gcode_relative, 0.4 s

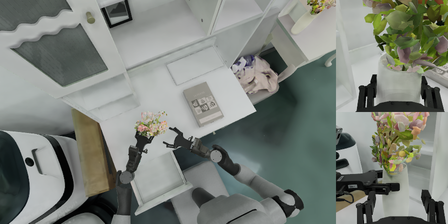R 474 87 257, 74 66 9, 66 -75 0, 72. L 558 170 227, 70 -71 0, -71 -70 0, 62. Camera 354 155 1200, 24 -12 -96, -42 -91 1

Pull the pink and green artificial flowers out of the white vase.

T1 G91 G1 X39.6 Y38.2 Z1.3 A-0.1 B-0.1 C0.0 S72.0
T2 G91 G1 X0.0 Y0.0 Z0.0 A0.0 B0.0 C0.0 S21.1
